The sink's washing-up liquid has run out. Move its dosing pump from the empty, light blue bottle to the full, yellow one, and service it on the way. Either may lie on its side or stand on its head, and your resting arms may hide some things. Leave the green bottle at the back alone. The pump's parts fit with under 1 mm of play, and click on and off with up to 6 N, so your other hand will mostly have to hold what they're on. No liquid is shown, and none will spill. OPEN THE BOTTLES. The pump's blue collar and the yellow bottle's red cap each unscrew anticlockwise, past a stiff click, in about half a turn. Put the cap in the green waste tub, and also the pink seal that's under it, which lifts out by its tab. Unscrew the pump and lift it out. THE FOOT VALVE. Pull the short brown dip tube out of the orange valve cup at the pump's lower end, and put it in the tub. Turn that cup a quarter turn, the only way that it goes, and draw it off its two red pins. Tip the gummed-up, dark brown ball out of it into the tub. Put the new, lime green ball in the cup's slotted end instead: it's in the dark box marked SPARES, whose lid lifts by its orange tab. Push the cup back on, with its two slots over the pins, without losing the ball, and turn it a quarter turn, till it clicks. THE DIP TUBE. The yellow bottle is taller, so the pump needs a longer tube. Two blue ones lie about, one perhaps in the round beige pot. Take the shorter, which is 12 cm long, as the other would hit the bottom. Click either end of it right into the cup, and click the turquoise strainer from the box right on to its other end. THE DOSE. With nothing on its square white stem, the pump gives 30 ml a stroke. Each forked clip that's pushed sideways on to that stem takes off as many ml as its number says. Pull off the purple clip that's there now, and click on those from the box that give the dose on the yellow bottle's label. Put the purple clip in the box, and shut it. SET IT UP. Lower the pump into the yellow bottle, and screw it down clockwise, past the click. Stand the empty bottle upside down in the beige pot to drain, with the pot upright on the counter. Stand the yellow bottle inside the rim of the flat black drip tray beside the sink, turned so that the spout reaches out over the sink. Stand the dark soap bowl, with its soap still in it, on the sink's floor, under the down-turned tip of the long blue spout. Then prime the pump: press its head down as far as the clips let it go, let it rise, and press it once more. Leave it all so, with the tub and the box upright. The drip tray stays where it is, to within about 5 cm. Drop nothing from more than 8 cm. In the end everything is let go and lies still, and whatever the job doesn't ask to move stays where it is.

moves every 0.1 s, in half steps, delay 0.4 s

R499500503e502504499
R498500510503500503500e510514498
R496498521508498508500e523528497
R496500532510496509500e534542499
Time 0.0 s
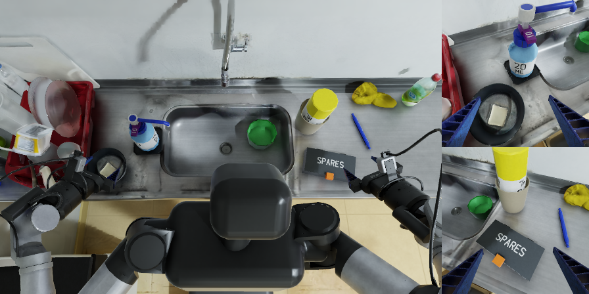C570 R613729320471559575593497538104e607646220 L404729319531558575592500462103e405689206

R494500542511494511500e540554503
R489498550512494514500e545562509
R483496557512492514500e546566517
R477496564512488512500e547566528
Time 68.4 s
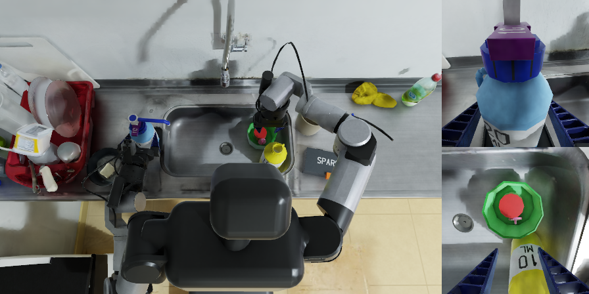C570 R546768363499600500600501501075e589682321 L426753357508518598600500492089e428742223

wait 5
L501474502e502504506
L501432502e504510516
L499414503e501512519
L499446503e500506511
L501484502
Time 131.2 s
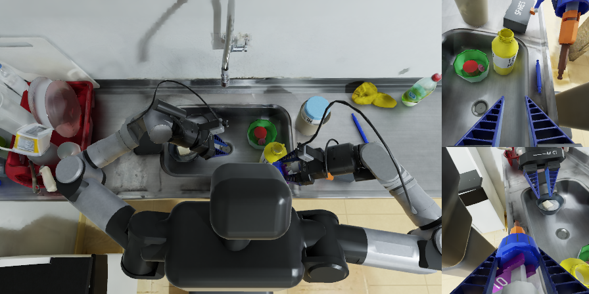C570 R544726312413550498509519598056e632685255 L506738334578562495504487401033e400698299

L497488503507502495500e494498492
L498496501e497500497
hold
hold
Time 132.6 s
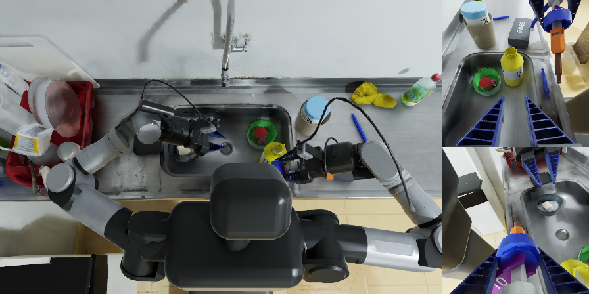C570 R543725314412548498510521597056e632687258 L505730337584554500501500400033e397697295

R479494537487506501490e492502549
R479496537488504498490e491498551
R479496539490504496490e489492552
R479494539490506496490e488486548
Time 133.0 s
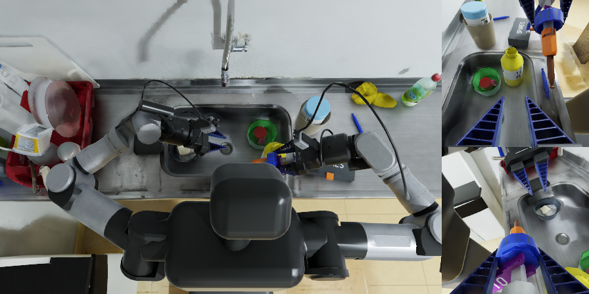C570 R539723321411545498513529595056e632688266 L505730337584554500501500400033e397697295

R483496537491506495490e486484545
R486496534491506493490e487482540
R490496532492506492490e487480536
R493498529495506493490e488480529
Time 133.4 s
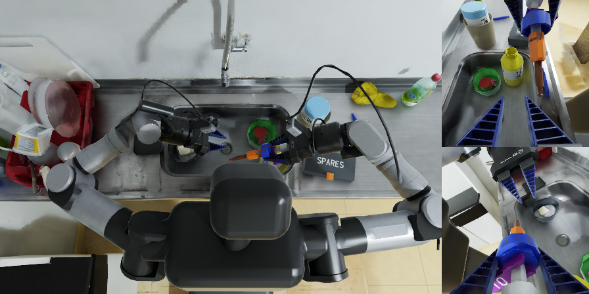C570 R534722329412547497518538591056e629687277 L505730337584554500501500400033e397697295

R496498526495506493490e490482524
R497498519496504495490e492486518
R498498512e496492510
R500500504e497498503
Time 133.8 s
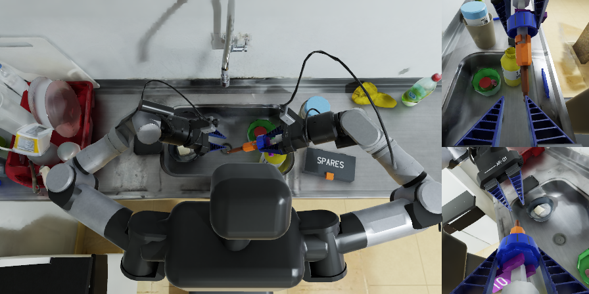C570 R532722335414551498523542588056e627684283 L505730337584554500501500400033e397697295

hold
hold
hold
hold
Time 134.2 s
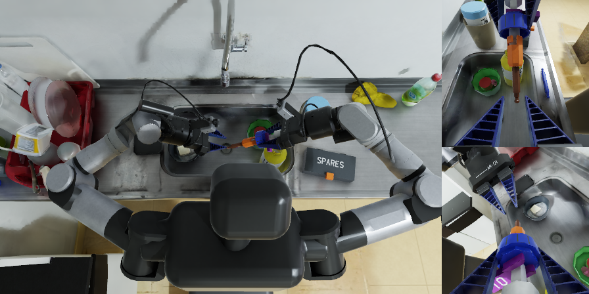C570 R531722337415553499525542587056e626682286 L505730337584554500501500400033e397697295

L519516503499498498500e508512508
L556542500500496494500e524536520
L567546489497498493500e527540523
L539522484e516520513
L511502495
hold
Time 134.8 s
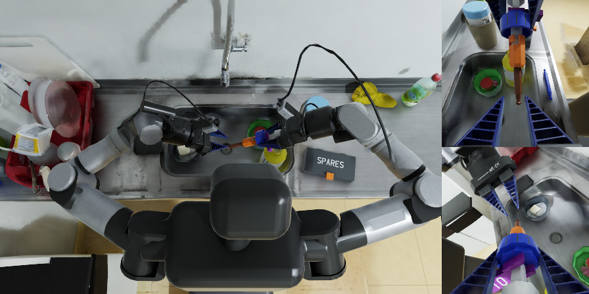C570 R531722337415552499525543587056e626682286 L510734338585553503503500400033e398699296

hold
hold
hold
L499500498500500500467
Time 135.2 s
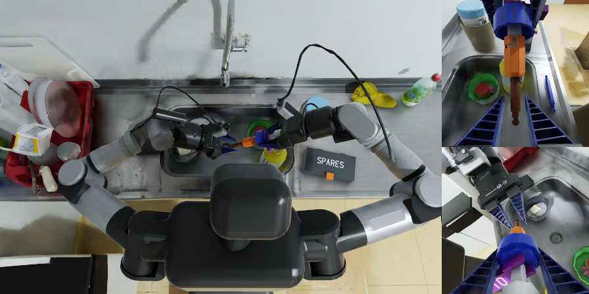C570 R531722337415552499525543587056e626682286 L515737337586551502503499400033e401703299

L499502498500500500467
L499502498500500500481
L500500500500500500487
L500500500500500500487
L500500500500500500487
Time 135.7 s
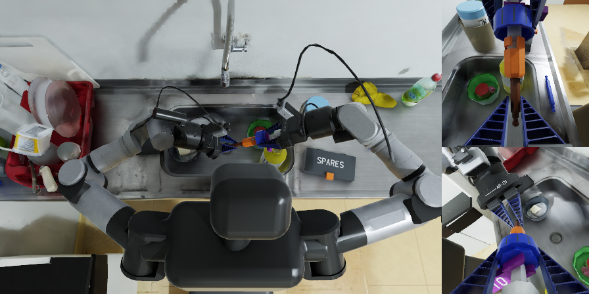C570 R531722337415552499525543587056e626682286 L515737336586551502503499400013e401703298

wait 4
L487510499e493504488
L461528499e479508470
L449536497e476508463
L472520501e487504479
L494504502
hold
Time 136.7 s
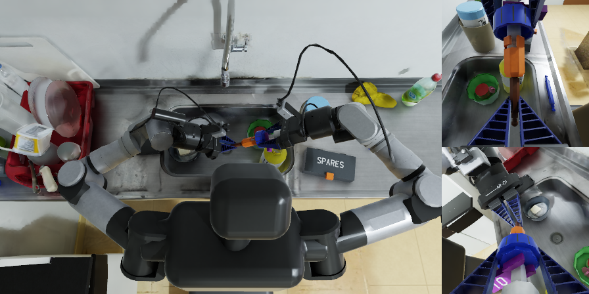C570 R531722337415552498525543587056e626682286 L512739336586551502502500400013e400703297

hold
hold
L502522514497498503490e508502510
L505576539492494512490e527508532
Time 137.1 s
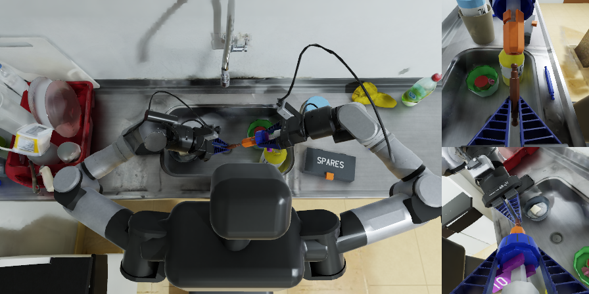C570 R531722337415552499525543587056e626682286 L508742336586551502503499400013e399704295

L505620552490492522490e542510548
L499606539491494521490e537504541
L497548519498496510490e516500517
L498510505
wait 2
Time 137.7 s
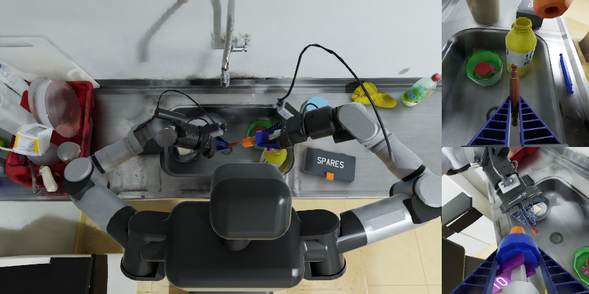C570 R531722337415552499525543587056e626682286 L509761344579561502507493400013e403706300

hold
L504504505e507500506
L523512519494496502490e525504522
L547524535491492504490e551508544
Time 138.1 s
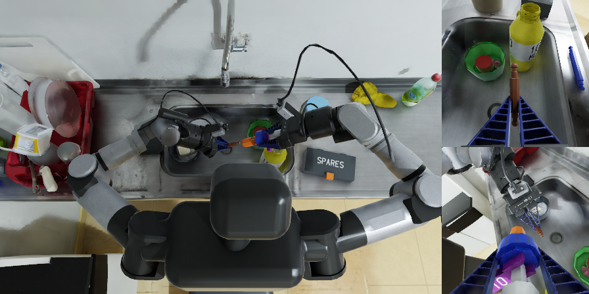C570 R531722337415552499525543587056e626682286 L509762345579562503508494401013e406706303

L567536546490492506490e574508558
L580548551490490513490e594502565
L586552555494490518490e610492567
L584552556500492522490e620482558
L576548557506492524490e621474547
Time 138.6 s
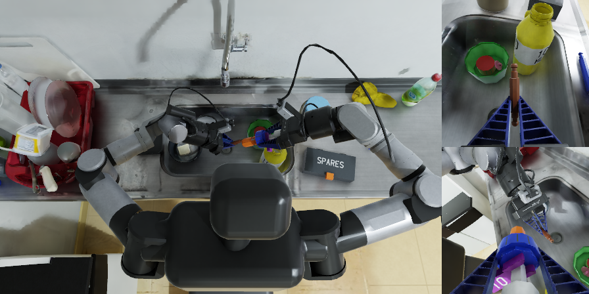C570 R531722337415552499525543587056e626682286 L517767350577564502513488402013e415706309

L565536557510492524490e616468534
L551522555514492522490e602470520
L535510548514494518490e578474511
L519504531511496511490e545484505
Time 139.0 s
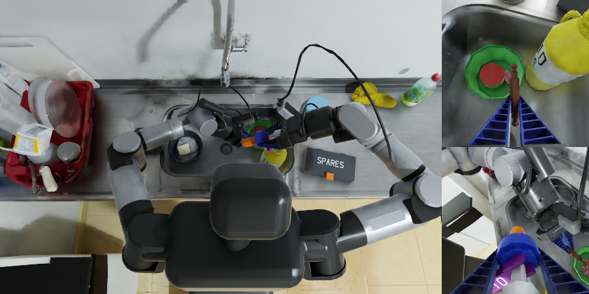C570 R531722337415552499525543587056e626682286 L535778361567574506522488403013e437705320

L506500515506498504490e516492502
hold
hold
hold
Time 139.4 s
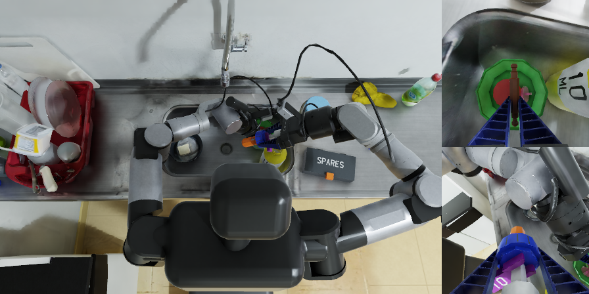C570 R531722337415552499525543587056e626682286 L543781370557581516527499404013e453700324

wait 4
L500518500e506512498
L498554496e512534493
L497566493e513542490
L495540493e508524492
L498508501
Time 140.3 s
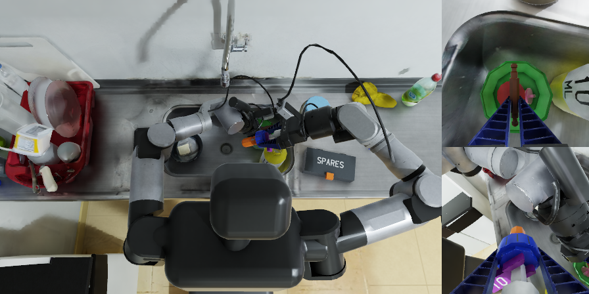C570 R531722337415552499525543587056e626682286 L544782370557581517527501404013e455701324

hold
hold
hold
L498502501498500501529
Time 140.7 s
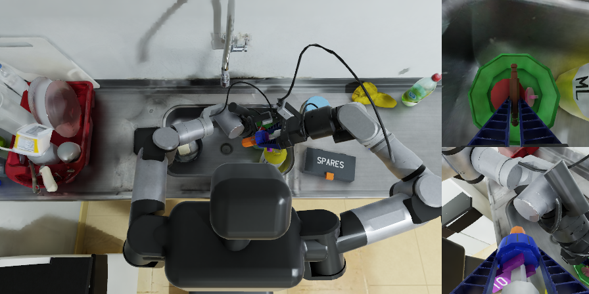C570 R531722337415552499525543587056e626682286 L544790369556581516527501404013e457705323

L498500501498500501529
L499500498500500500522
L499502498500500500505
hold
hold
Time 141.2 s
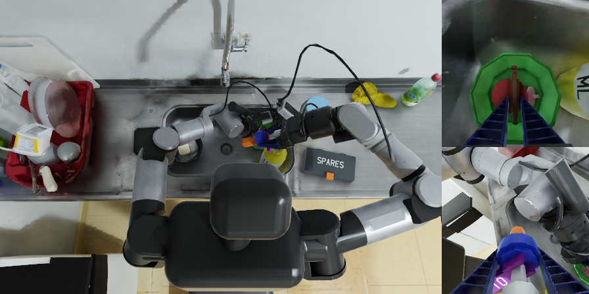C570 R531722337415552499525543587056e626682286 L543790370556581516527500404037e457705323

hold
hold
hold
hold
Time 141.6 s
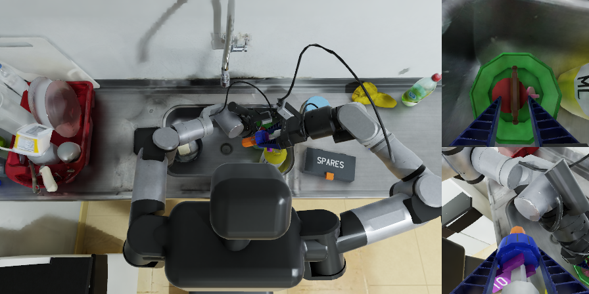C570 R531722337415552499525543587056e626682286 L543790370556581516527500404041e456704323

hold
L503466501e492478506
L501404502e476438515
L503382503e473426513
L504432500e485458506
L502486495
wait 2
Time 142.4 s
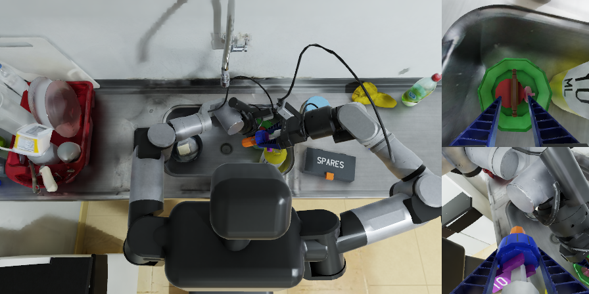C570 R531722337415552499525543587056e626682286 L543776370556581516528500404041e454699324

hold
L496492500499500498500e491498499
L488472496495500493500e471492499
L476444489492498486500e445484497
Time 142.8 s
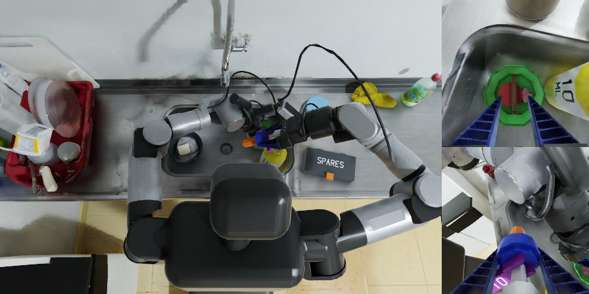C570 R531722337415552499525543587056e626682286 L543774369556581516527500404041e451694325

L463416483490498482500e421478492
L454394474491502480500e407474485
L449380465495506478500e399468475
L440376456498506479500e397464465
L439380448501508482500e402464457
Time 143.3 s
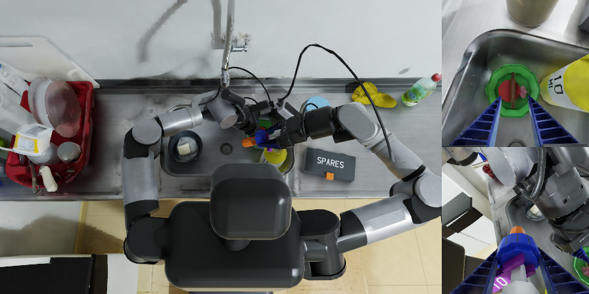C570 R531722337415552499525543587056e626682286 L538763367563577512528493404041e442691323

L441394442505510487500e413466452
L448414444505510491500e429470454
L458438452505508496500e449478461
L476466469504506498500e470488476
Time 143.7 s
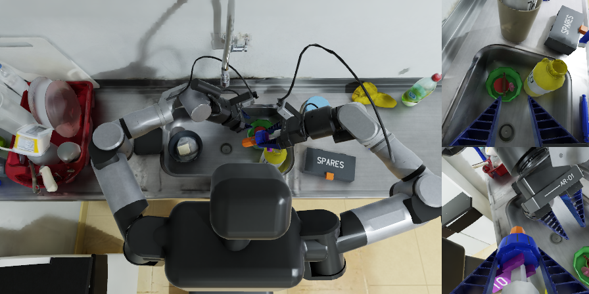C570 R531722337415552499525543587056e626682286 L526738359574567508522487403041e422685317

L492488486e487496490
L498498496
hold
hold
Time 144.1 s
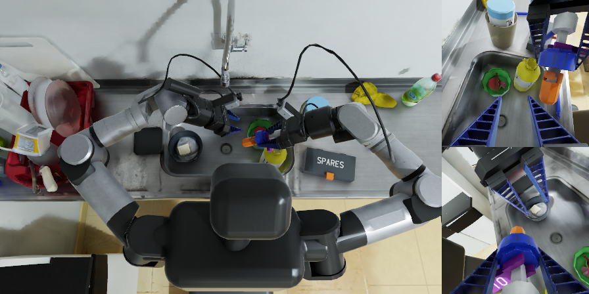C570 R531722337415552499525543587056e626682286 L517724350577564506516489402041e411680310

hold
L500500485503504497500e491504493
L503500449512514493500e474514480
L504498422518522490500e466518471
L506498430514520492500e472514475
L501500467505508496500e486506488
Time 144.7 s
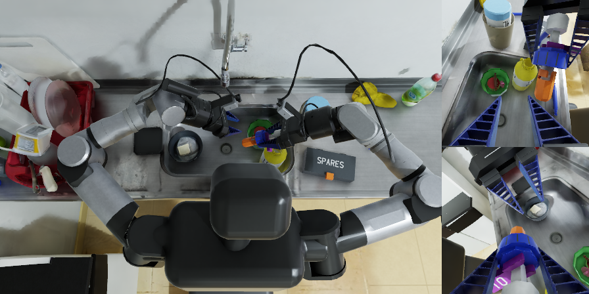C570 R531722337415552499525543587056e626682286 L517724348577563505515490402041e408680308

L501500493
hold
hold
hold
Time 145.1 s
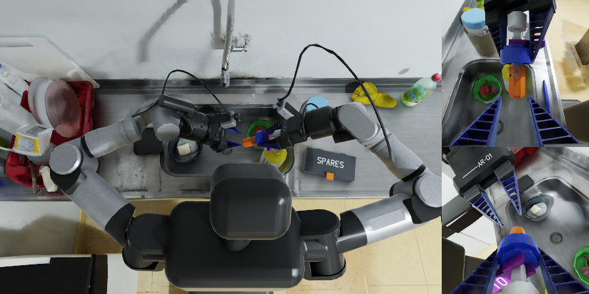C570 R531722337415552499525543587056e626682286 L518724336581559502503499400041e404682305

L516510502e511506511
L549532503503500501500e533514532
L556538498e539514536
L530520494e520506517
L504504500
hold
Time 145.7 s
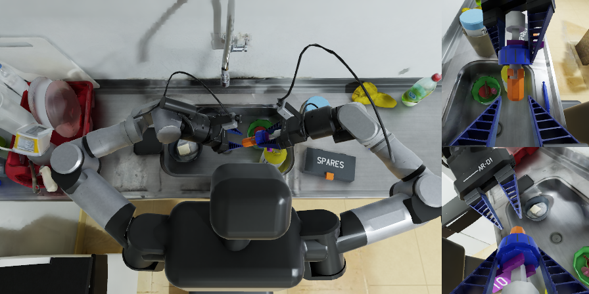C570 R531722337415552499525543587056e626682286 L522727337581559503504499400041e406683306

hold
hold
L501500502500500500460
L501500502500500500460
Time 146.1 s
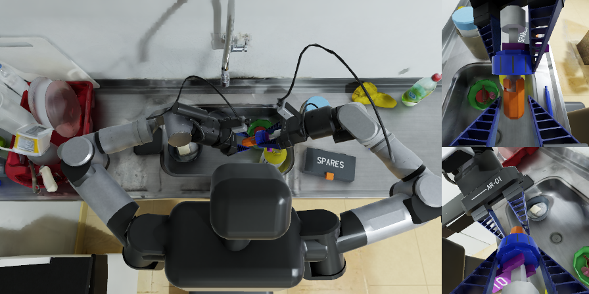C570 R531722337415552499525543587056e626682286 L526729336581559502503499400041e409685310

L500500500500500500472
L500500500500500500472
L500500500500500500472
hold
hold
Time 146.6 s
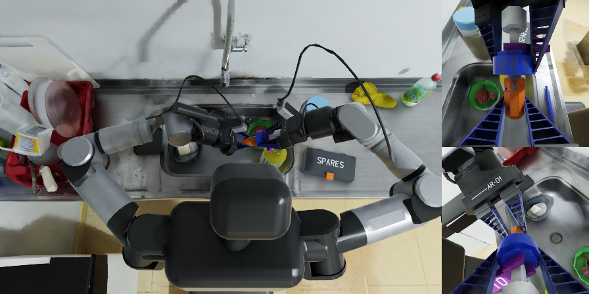C570 R531722337415552499525543587056e626682286 L526729337581559502503499400028e409685310

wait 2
R500500500513492499490
R500500500528482499490
R499500498530478500490
R499500498530480500490
R499500498531480502490
R499502498531478502490
R499502498529480501490
R499500498529480501490
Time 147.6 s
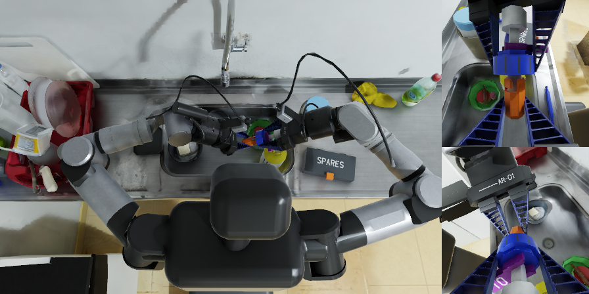C570 R531721337415553498512522597056e626682285 L526729337581559502503500400028e409685310

R499500498530478500490
R499500498530478500490
R499502498531480502490
R499502498531480502490
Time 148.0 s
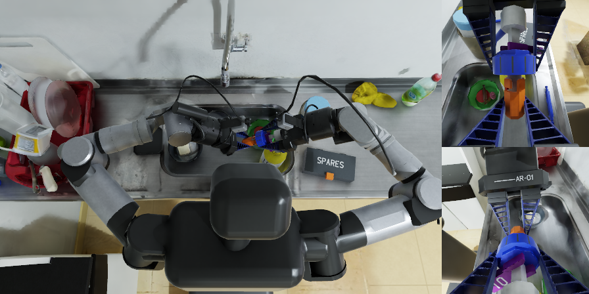C570 R531721337415553497494497600056e627684285 L526729337581559502503499400028e409685310

R499502498530480500490
R499500498530478500490
R499500498530478500490
R499502498529480503490
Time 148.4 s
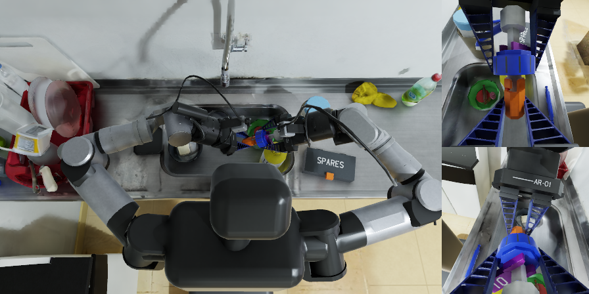C570 R531722337416553496479473594056e627686284 L526729337581559502503499400028e409685310

R501502497529480503490
R501502497529478501490
R499502498530478500490
R499502498530480500490
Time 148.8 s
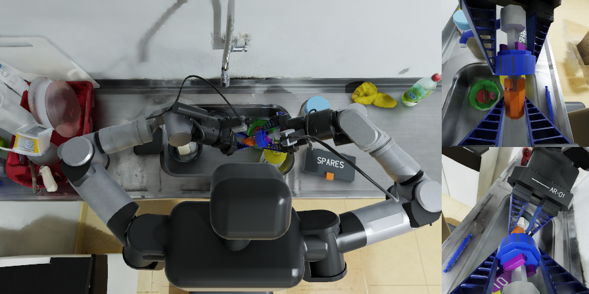C570 R531722337416554495466455583056e627688284 L526729337581559502503500400028e409685310

R499502498530480500490
R499502498531478502490
R500502500516488502490
R500500500
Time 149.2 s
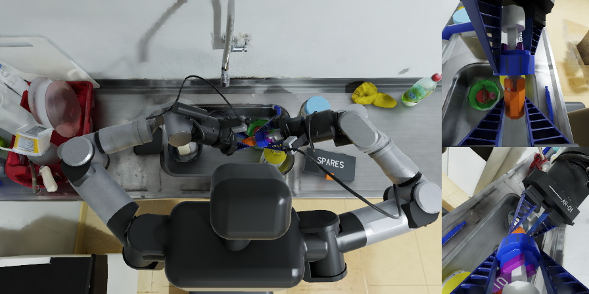C570 R531722336417555494455438564056e627690284 L526729337581559502503499400028e409685310

R500500500
hold
R515492500e504494494
R541474500e508480484
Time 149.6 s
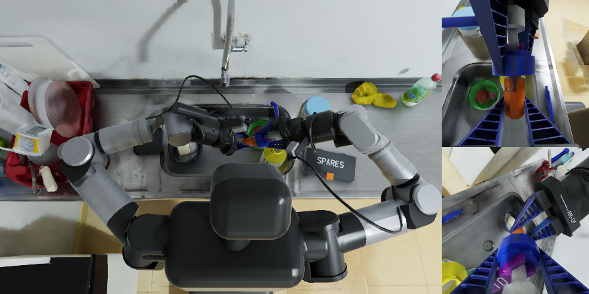C570 R531722336417555494450430550056e627692283 L526729337581559502503499400028e409685310

R548468500e509476481
R524484501e504488490
R505498502
hold
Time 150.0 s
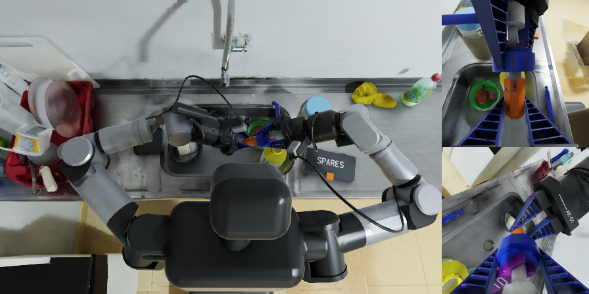C570 R535719336417555494450430550056e628691282 L526729337581559502503499400028e409685310

hold
hold
R497498499e500498500
R484490498495504509490e501494497
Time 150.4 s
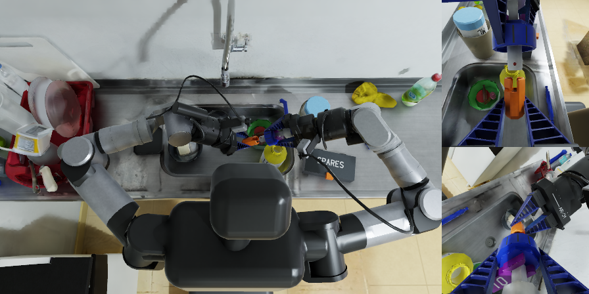C570 R538717336417555494450430551056e628688280 L526729337581559502503500400028e409685310

R467476494488508518490e502488495
R456470493480512524490e502484495
R452464499472518527490e501480493
R454462509467524529490e502476490
R462466523463532531490e504474488
R474476537457538531490e503472486
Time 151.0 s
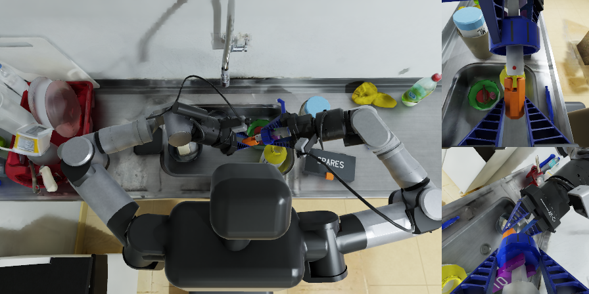C570 R532712336410544495462429559056e629686279 L526729337581559502503500400028e409685310

R490492548453544526490e503472486
R506510556450548521490e502472484
R522528558449548519490e502474484
R534546555452548514490e501476487
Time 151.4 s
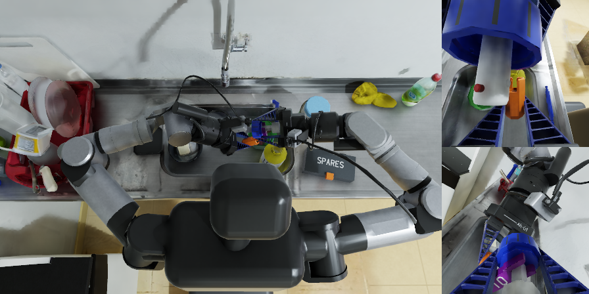C570 R524704341403521508495444582056e629681277 L526729337581559502503500400028e409685310

R541552546457544507490e499478487
R539552531463536505490e500482489
R533546521473526503490e500488494
R519530509483516501490e500492496
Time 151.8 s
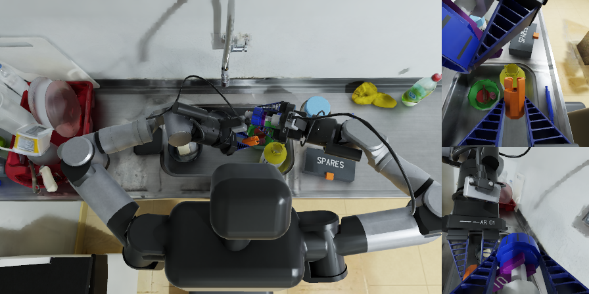C570 R528709355409515538534478591056e630676275 L526729337581559502503500400028e409685310

R507510501494506500490e499496498
hold
hold
hold
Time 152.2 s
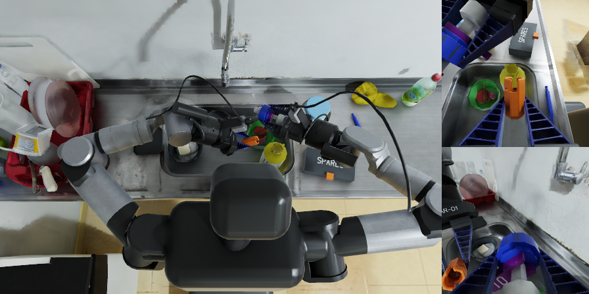C570 R535717360418523552553497585056e630673273 L526729337581559502503500400028e409685310

hold
R500498504e501500502
R504494516499506503490e500502504
R512492534496516506490e500506506
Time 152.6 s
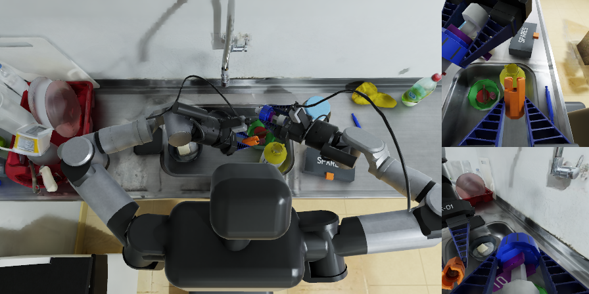C570 R535718360418523552553498585056e630673273 L526729337581559502503500400028e409685310

R516490550490522508490e498510512
R521488561489526511490e498512516
R529492568488532512490e497514519
R533502569479536513490e495512524
R535508568476538515490e492510527
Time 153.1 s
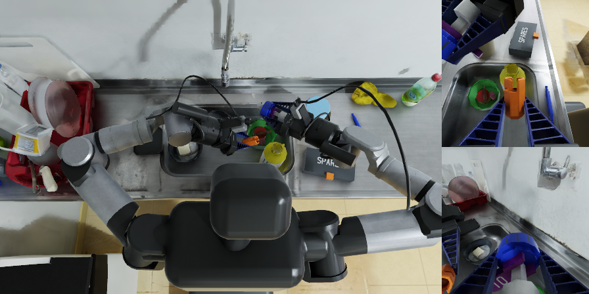C570 R538716366422522559561504579056e629674274 L526729337581559502503500400028e409685310

R537518563472538512490e492512532
R535530553466538512490e489512535
R530538540463536511490e486508538
R523548523458534509490e484506539
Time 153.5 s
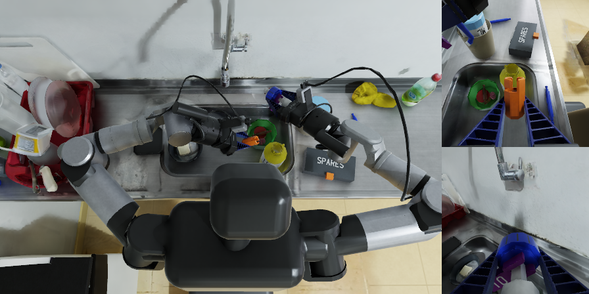C570 R545716381438525574579520559056e628676279 L526729337581559502503500400028e409685310

R514556503454532504490e481502543
R506560484452528500490e477498544
R499558466450524499490e475492543
R495554448448520496490e472490542
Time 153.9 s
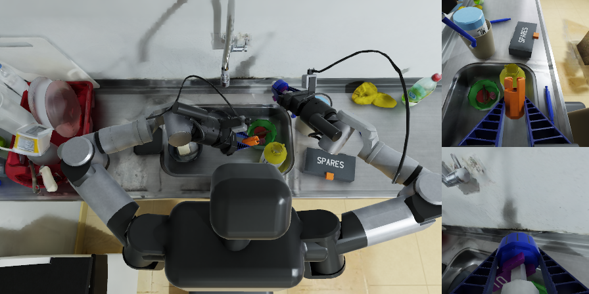C570 R552727389460547578589540522056e625678287 L526729337581559502503500400028e409685310

R492546434449516491490e471486540
R491538421452512488490e469482539
R494526414453508485490e469480535
R497514410454506484490e470480532
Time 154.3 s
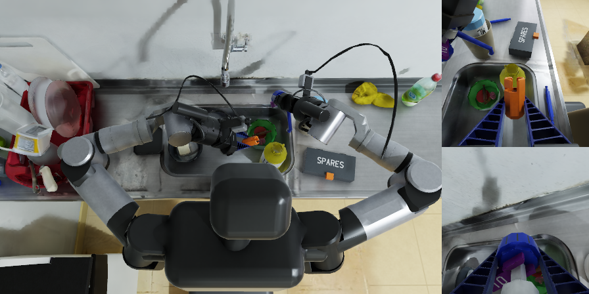C570 R553738381472572564591542493056e621677294 L526729337581559502503500400028e409685310

R500502413460504482490e470478528
R502496417464500482490e471478525
R505490424469498483490e474480520
R508486436474500485490e476482516
